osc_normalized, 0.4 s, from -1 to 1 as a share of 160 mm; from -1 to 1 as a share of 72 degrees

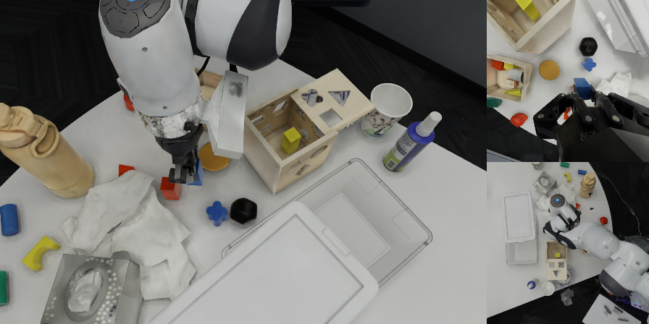R 652 -109 148, 2 3 -100, 100 -5 2, 30. Camera 919 -13 704, -45 0 -89, -2 100 0

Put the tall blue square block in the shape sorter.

[-0.259, 0.487, 0.309, 0.004, 0.001, 0.257, 1.00]
